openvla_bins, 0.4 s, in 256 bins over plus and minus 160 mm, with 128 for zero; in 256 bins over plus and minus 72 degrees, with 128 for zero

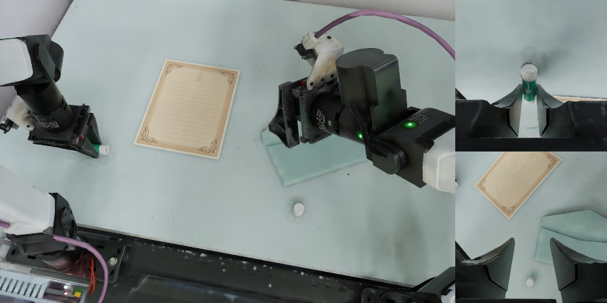R 102 -56 652, -52 -30 80, 84 -36 41, 54. L -272 -7 763, 0 52 85, 11 -85 52, 19. Camera 689, 0 -50 -87

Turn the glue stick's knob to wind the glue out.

128 128 128 128 128 128 163 128 131 135 128 128 128 0
